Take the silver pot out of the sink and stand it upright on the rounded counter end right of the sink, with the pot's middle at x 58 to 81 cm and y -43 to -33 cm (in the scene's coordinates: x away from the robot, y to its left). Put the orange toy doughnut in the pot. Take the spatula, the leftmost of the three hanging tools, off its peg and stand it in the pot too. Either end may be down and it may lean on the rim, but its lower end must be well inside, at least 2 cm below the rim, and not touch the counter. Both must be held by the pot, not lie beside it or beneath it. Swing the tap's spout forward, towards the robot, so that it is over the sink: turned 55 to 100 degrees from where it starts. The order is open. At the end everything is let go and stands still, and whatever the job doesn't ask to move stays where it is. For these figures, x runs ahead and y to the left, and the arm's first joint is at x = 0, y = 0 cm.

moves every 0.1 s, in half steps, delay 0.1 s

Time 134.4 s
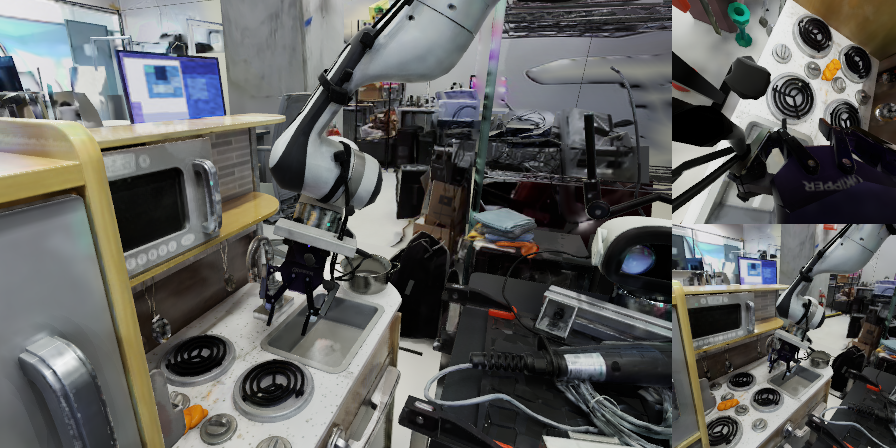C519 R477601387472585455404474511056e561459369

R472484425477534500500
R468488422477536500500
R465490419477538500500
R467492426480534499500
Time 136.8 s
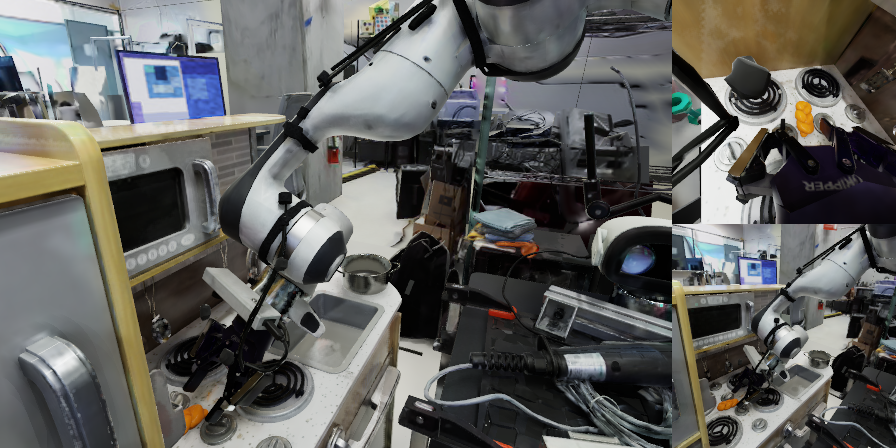C519 R449610356442567455429484568060e555476369

R478498498494500500500
R480498497492500500500
R482496499492500500500
R482496499494500500500
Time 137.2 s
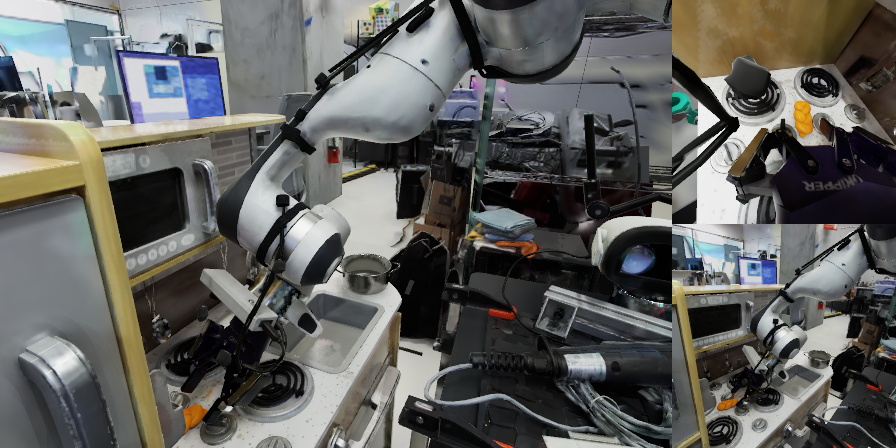C519 R448610356442567454428484568060e554477369

R484498500
R490500499
R494500499
hold
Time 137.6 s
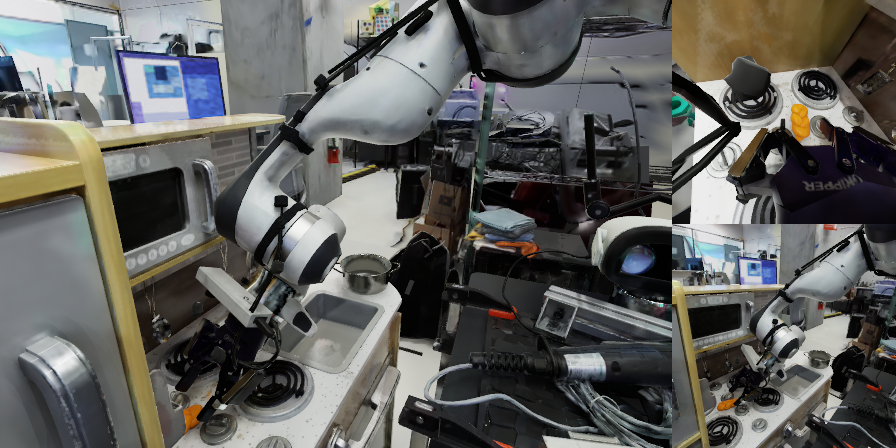C519 R446609356441566453429485568060e554478368

hold
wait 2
R492508492
R485514486
R480520482
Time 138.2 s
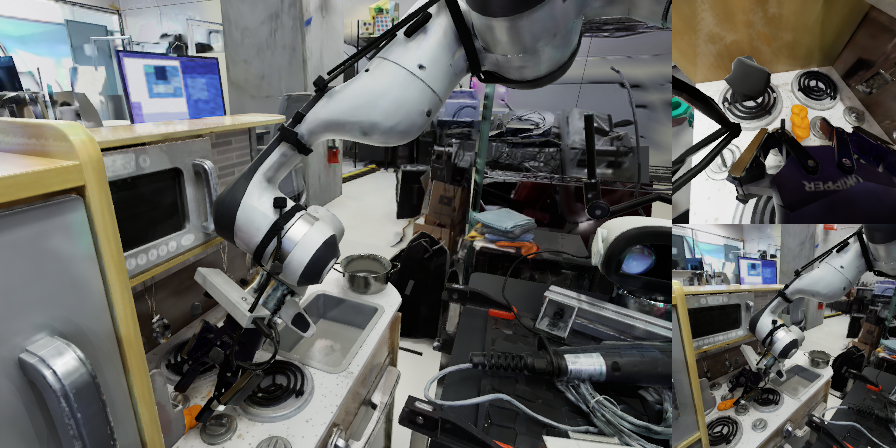C519 R445610356441566453429486569060e553479368

R479520484
R482520489
R483518494
R484518496
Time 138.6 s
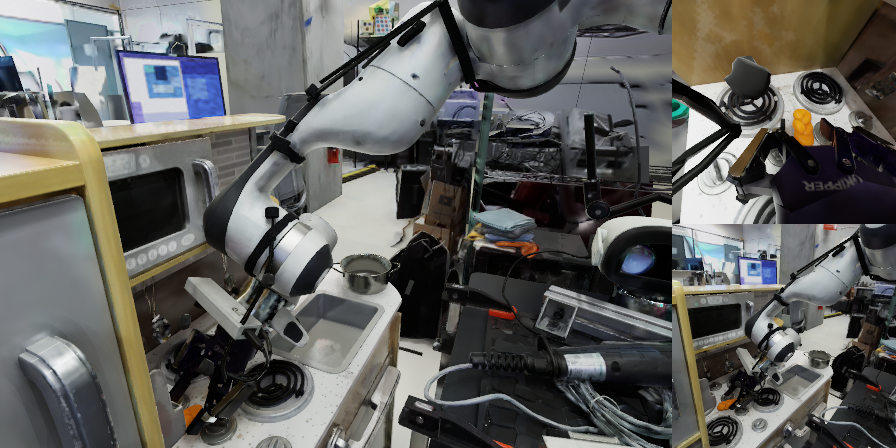C519 R443612352442566452428486568060e552482366

R486516497
R486516497
R488514497
R492510500
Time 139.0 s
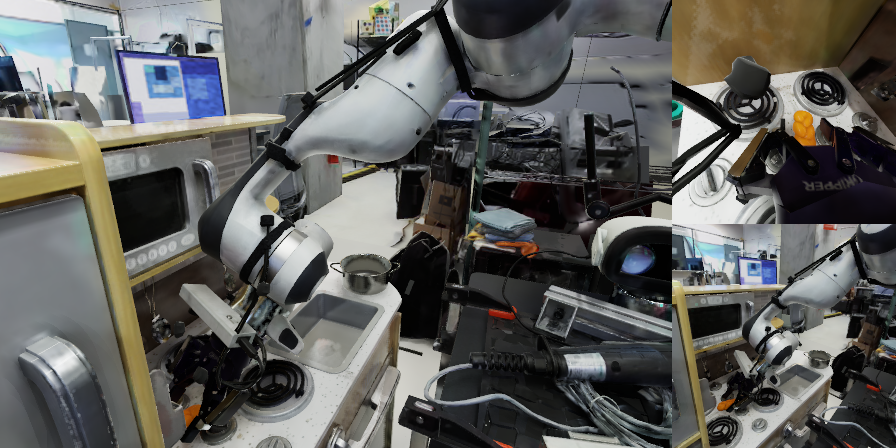C519 R441615351442566452428486568060e550484365

R495506503
R497504503
R497502503
hold
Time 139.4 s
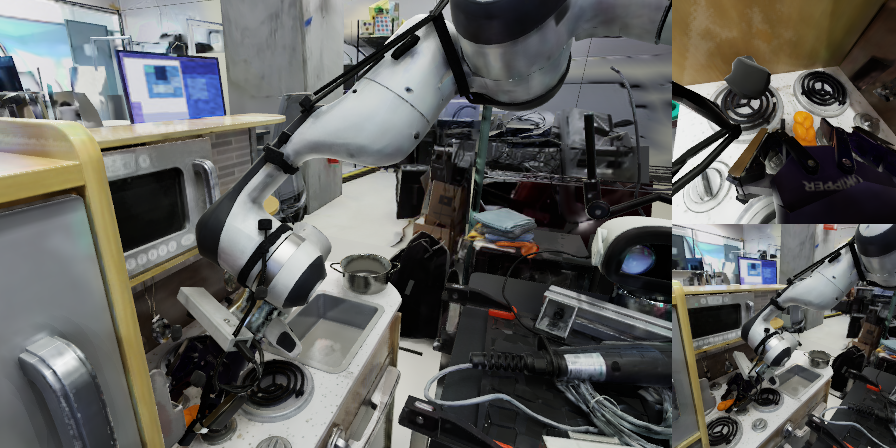C519 R441615351442566452428486568060e550485364

hold
hold
hold
R500500500500500498460
R500500502500500498460
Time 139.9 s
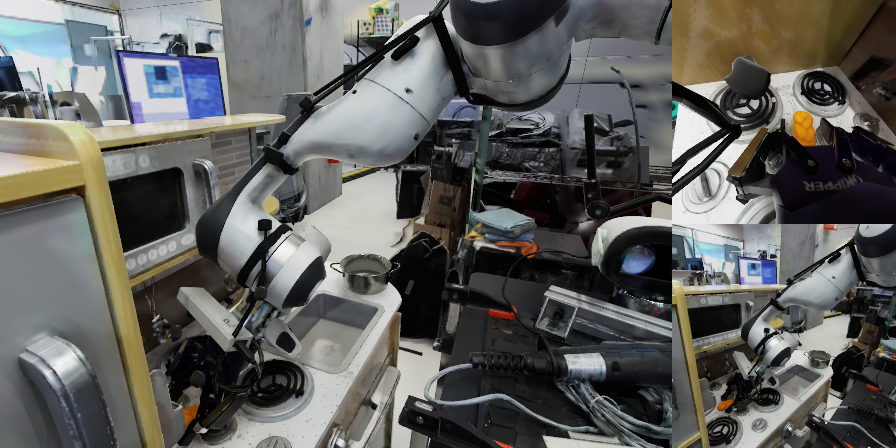C519 R440615351442566452428486568058e550485364

R500500502500500498460
R501500502500500500460
R502500500500500500462
R502500500500500500463
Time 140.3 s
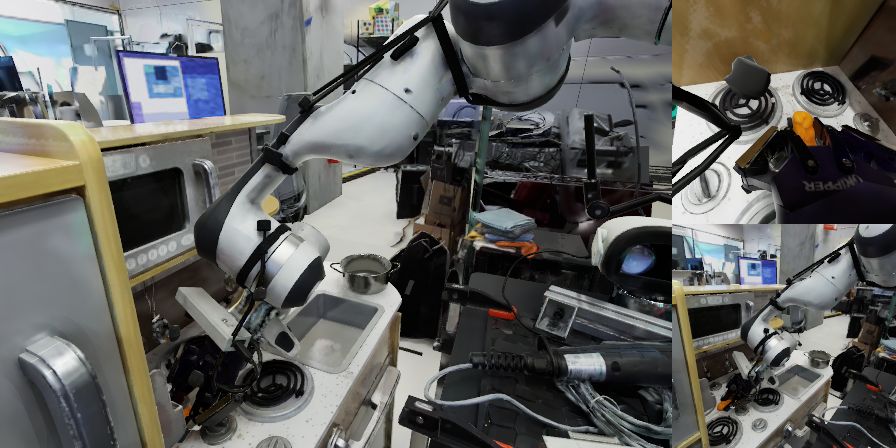C519 R440615351442566453428486568038e550485364

R502500500500500500463
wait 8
R519480513
R537460524
R564446523
R585432514
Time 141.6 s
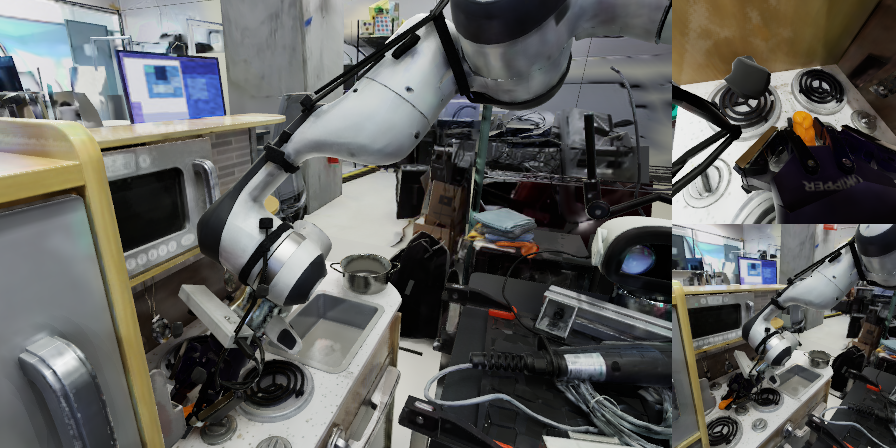C519 R442615353442566453429486569038e551484365

R593428499
R594424503502496499490
R592426511505496495490
R590426521508496492490
